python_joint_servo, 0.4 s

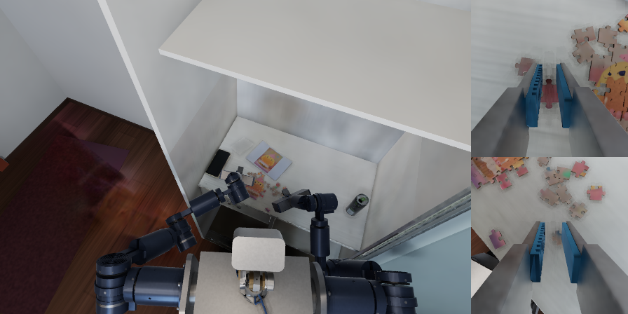R joints -78 104 80 -111 -4 98 -19, 447 -151 63, 41 21 -89, 46 -89 1, 15. L joints -125 -114 147 -56 5 75 -50, 568 55 36, 47 -10 -88, -20 -98 0, 12. Camera -83 37 1326, 51 3 -86, 5 -100 -1
right.servo_j([-1.368, 1.807, 1.395, -1.937, -0.063, 1.716, -0.325])
right.gripper.move(0.015)
left.servo_j([-2.184, -1.996, 2.557, -0.973, 0.082, 1.308, -0.875])
left.gripper.move(0.012)

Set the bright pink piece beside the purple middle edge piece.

right.servo_j([-1.368, 1.808, 1.393, -1.937, -0.060, 1.716, -0.328])
left.servo_j([-2.052, -1.986, 2.694, -1.217, 0.091, 1.435, -0.818])
left.gripper.move(0.000)
